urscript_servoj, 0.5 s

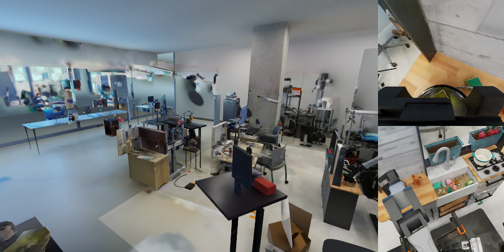R joints 10 161 116 -9 -18 -12, 576 143 189, 50 40 -77, 50 -86 -11, 53. Camera 1027 2990 1475, 56 -79 -25, -81 -58 0
servoj([0.1709, 2.8147, 2.0261, -0.1517, -0.3082, -0.2145])
rq_move(72)

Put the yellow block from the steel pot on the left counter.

servoj([0.1693, 2.8192, 2.0269, -0.1434, -0.3031, -0.2090])
rq_move(117)
